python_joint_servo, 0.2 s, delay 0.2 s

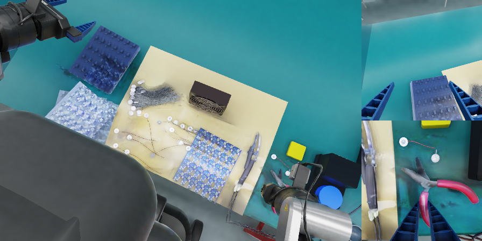R joints 15 -43 -5 -114 141 -78 99, 228 -388 32, 16 0 -99, -1 -100 0, 14. L joints -6 18 29 -126 -135 -81 -68, 436 319 249, 78 -20 -59, -25 -97 -1, 101. Camera 147 -111 893, 20 9 -98, 41 -91 0
right.servo_j([0.256, -0.754, -0.079, -1.989, 2.454, -1.361, 1.727])
right.gripper.move(0.014)
left.servo_j([-0.112, 0.311, 0.502, -2.195, -2.363, -1.415, -1.192])
left.gripper.move(0.101)

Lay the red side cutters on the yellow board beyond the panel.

right.servo_j([0.278, -0.856, -0.080, -2.063, 2.388, -1.366, 1.808])
right.gripper.move(0.000)
